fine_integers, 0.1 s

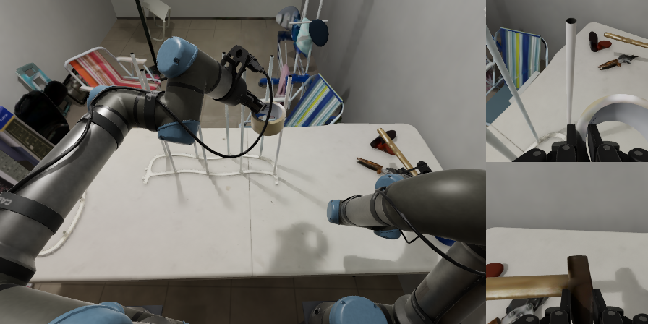R 438 -696 151, 36 -77 -53, -93 -31 -18, 23. L 509 -86 473, 41 -61 -68, -83 -56 0, 15. Camera -60 -19 927, 62 -2 -78, -2 -100 1
43839,-69586,15115,18979,-15104,12065,2257,50904,-8642,47264,22729,-12074,9921,1458

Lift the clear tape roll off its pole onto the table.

43591,-76207,11182,16625,-16147,10068,0,50033,-14238,43323,22760,-12059,9860,0
